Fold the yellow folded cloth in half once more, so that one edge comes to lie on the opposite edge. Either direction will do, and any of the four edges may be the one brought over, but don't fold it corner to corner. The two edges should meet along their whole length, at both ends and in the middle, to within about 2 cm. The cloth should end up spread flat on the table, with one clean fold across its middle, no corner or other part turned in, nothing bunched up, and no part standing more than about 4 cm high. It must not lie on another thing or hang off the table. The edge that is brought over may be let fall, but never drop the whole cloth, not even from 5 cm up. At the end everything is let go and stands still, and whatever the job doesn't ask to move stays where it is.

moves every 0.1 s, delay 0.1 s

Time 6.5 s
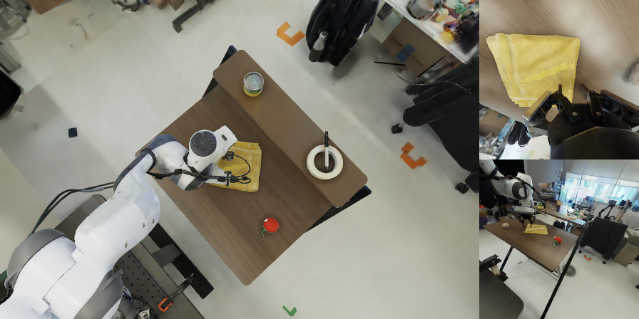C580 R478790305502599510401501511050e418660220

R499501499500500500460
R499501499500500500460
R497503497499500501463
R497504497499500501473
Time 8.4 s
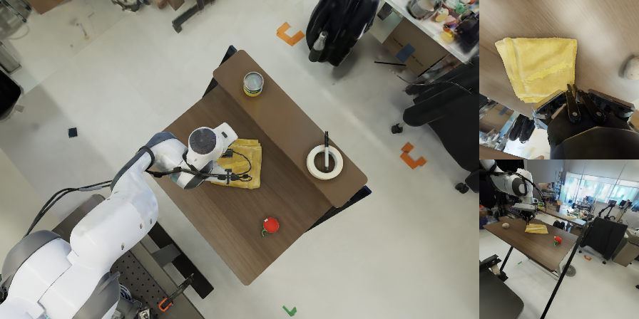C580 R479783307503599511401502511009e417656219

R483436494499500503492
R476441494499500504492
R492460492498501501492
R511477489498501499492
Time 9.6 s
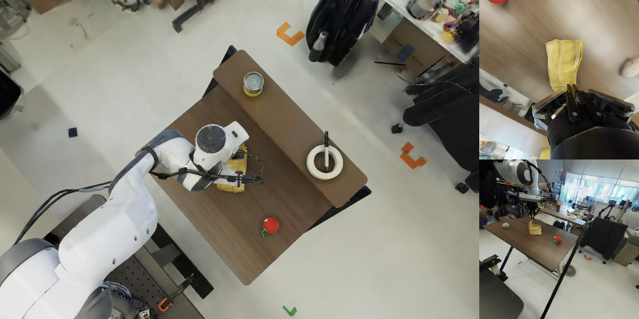C580 R490771301507599508401506512009e418650216

R537519506501499494492
R530513507501499495492
R533514507501500494492
R532512507501500494492
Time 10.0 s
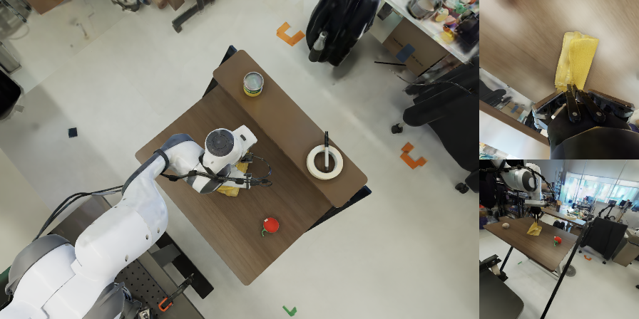C580 R497777300510599507401510511009e421657217

R532510508501500494492
R526505508502499495492
R524503508502499495492
R523500507501499496492
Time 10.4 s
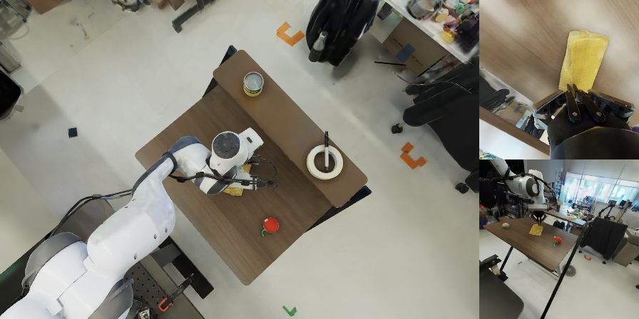C580 R503783299514599507401513511009e422665217

R522499507501499495492
R520498507501499496492
R518498506501500496492
R517497506500500497492
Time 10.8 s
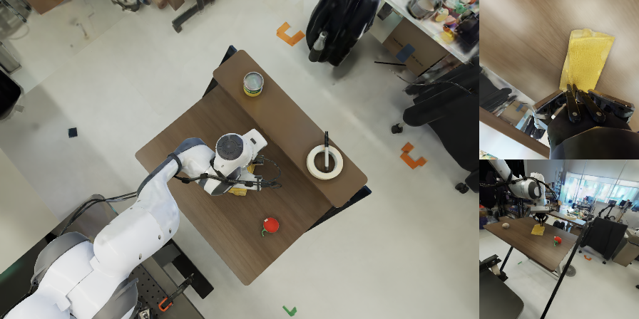C580 R508785299516598507402515511009e423670217

R516497505500500497492
R516497505500499497492
R513496504
R510494504
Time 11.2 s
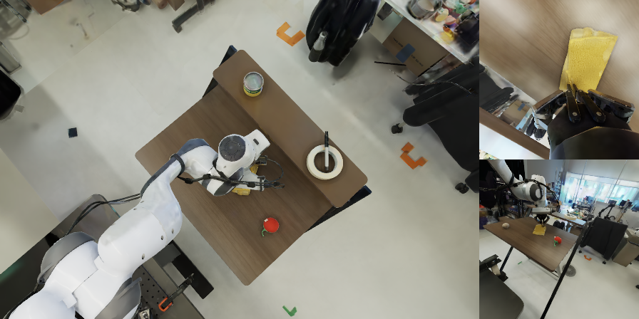C580 R511786300518598508402517511009e424674217

R507493504
R505492504
R504493503
R502495502
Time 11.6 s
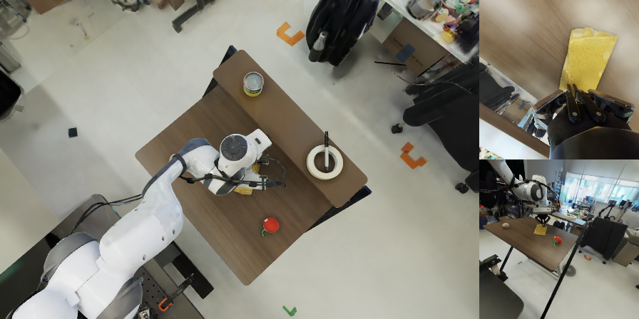C580 R512786300519598508402518511009e424675216

R500497501
R499500501
hold
hold
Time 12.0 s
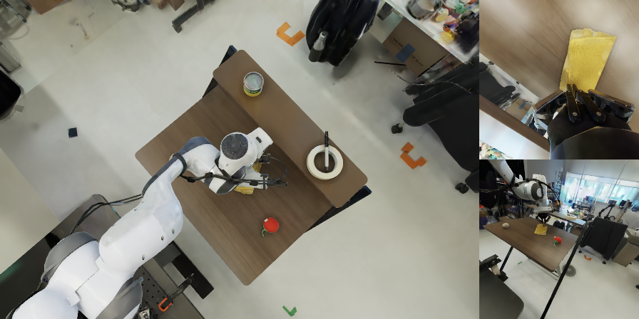C580 R513784301519598508402518510009e424676217

hold
hold
hold
hold
R500499499500501500540
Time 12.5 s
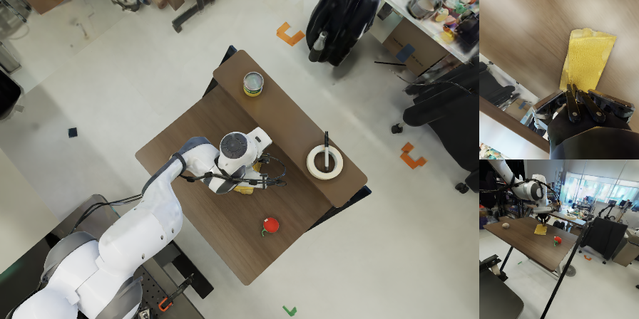C580 R513785301519598508402518510009e424676217

R500499499500501500540
R500498499500501500540
R499497500500501500530
R499489500500501500520
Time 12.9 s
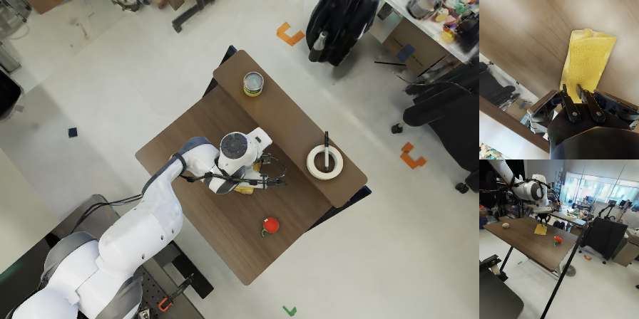C580 R513785300519598508402519510034e424676217

R498481499500501500511
R494459495
R489439490
R480425482
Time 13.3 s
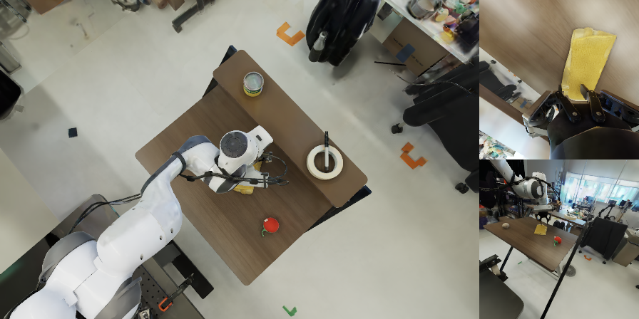C580 R514780301520598508402520510050e423672217

R472419474
R467428469
R464440467
R467459470
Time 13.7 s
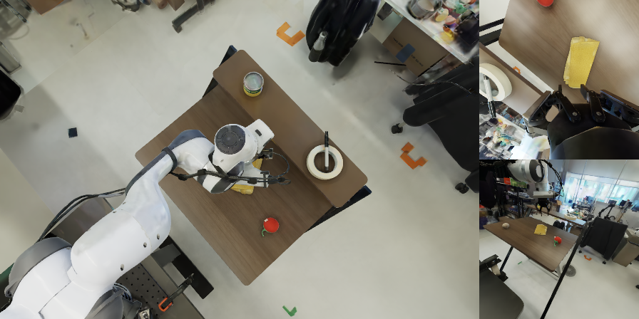C580 R512759299521597509403520511050e421653215

R472473474
R478486481
R484493486
R489496491
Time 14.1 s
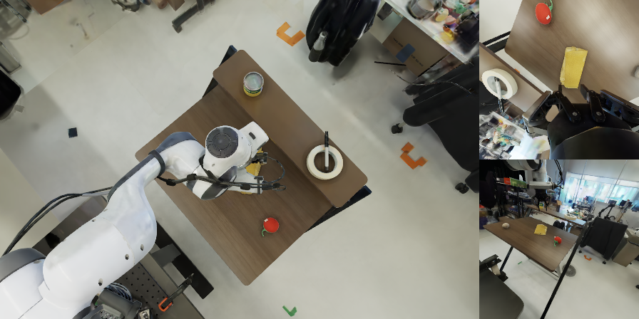C580 R506750294518598507402518510050e418640211

R492497494
R493496496
R494496497
R493497496
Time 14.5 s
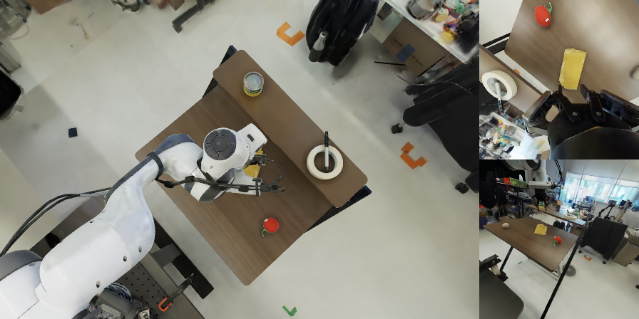C580 R506750293519598507402518510050e417639211

R493499496
R495501496
R497502498
R500502499
